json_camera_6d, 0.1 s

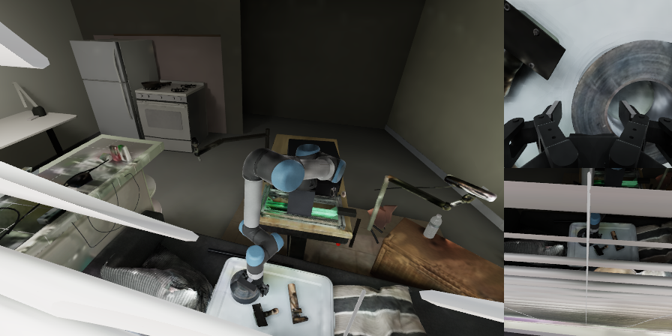R 16 593 1168, 1 82 58, -84 -31 45, 68. Camera 990, 0 -85 -53
{"arm": {"position": [0.016, 0.593, 1.168], "rotation": [-0.550, 0.489, -0.677, -0.835, -0.309, 0.455], "gripper": 0.068}}

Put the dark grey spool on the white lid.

{"arm": {"position": [0.017, 0.534, 1.135], "rotation": [-0.549, 0.490, -0.677, -0.835, -0.308, 0.455], "gripper": 0.068}}
